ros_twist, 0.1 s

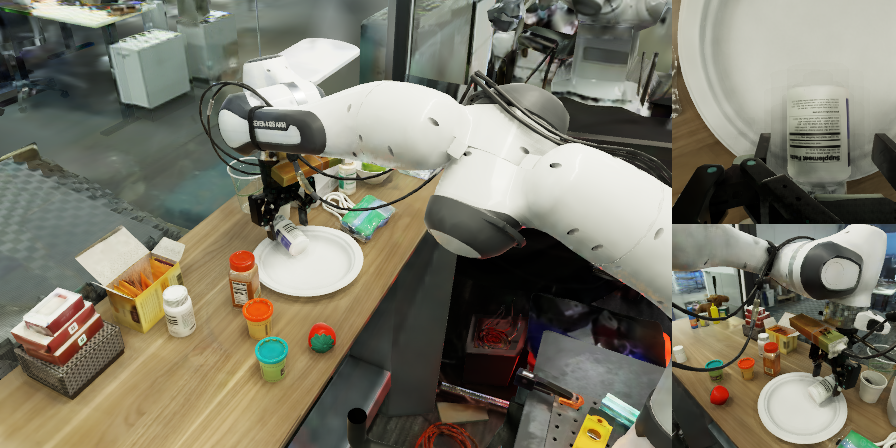R 723 -137 47, -13 6 -99, 37 93 1, 71. Camera 201 630 702, 39 -72 -57, -88 -47 0

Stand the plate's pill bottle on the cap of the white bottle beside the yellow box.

twist: {linear: {x: -0.003, y: 0.002, z: -0.021}, angular: {x: 0.00, y: 0.00, z: 0.00}}
gripper: {position: 0.071}
